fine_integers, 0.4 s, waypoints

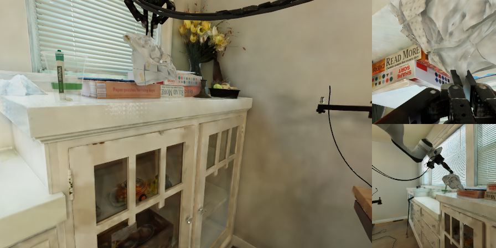R 758 23 203, 43 -54 -73, 78 62 0, 9. Camera 396 509 63, 42 -89 -20, -90 -44 6
75794,2261,20287,10584,21837,-4157,922

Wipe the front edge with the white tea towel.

76120,1609,22547,10432,22100,-4026,20
